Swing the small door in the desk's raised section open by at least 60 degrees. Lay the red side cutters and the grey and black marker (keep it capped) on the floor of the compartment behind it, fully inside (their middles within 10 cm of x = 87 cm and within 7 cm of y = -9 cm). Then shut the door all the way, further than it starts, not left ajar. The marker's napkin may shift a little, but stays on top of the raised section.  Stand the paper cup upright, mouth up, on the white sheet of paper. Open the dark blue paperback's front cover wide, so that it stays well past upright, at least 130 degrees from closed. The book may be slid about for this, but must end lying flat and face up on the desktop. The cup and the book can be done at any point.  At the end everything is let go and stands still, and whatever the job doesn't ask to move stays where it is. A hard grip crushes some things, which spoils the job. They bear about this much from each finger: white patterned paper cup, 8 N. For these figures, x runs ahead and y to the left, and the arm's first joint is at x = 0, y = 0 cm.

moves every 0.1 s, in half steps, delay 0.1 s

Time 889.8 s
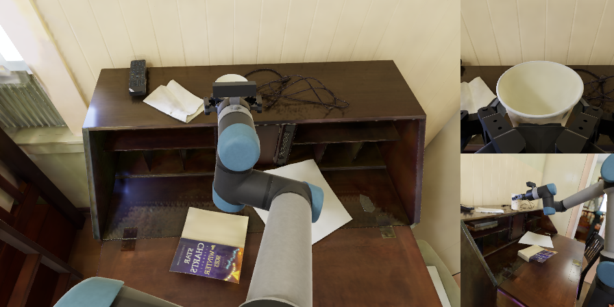C554 R501630396496538592600500505080

R527414376
R529414372
R527424385
R523432396
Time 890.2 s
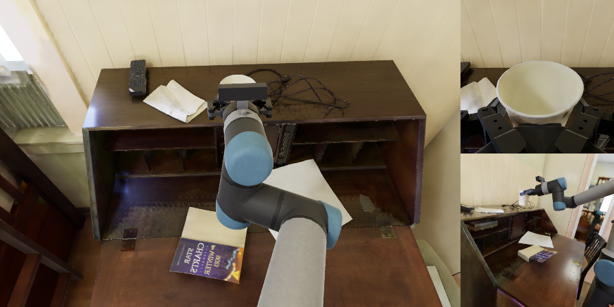C554 R504620382496538592600500505080

R517452425
R509470450
R505484471
R502492485
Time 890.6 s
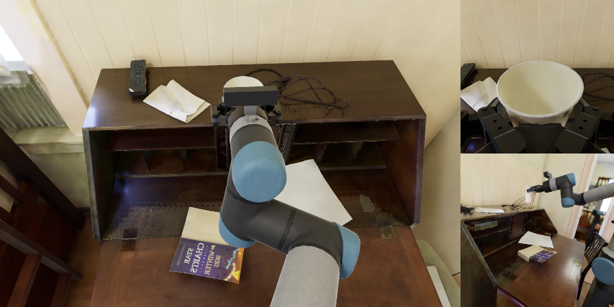C554 R506614373496538593600499505080

R499498493
R500500496
hold
hold
